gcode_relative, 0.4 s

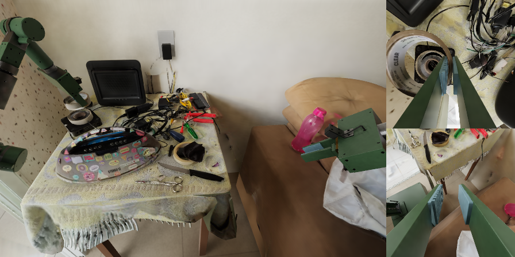R 474 -306 145, 32 55 -77, 87 -50 0, 24. L 754 442 129, 24 -17 -96, -61 -80 -1, 8. Base. Head 0 40. Camera 135 1 509, 77 0 -64, 1 -100 0

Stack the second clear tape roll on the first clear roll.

T1 G91 G1 X0.0 Y0.0 Z0.0 A0.0 B0.0 C0.0 S23.8
T2 G91 G1 X-2.3 Y14.5 Z-36.6 A-0.2 B0.8 C0.0 S0.0
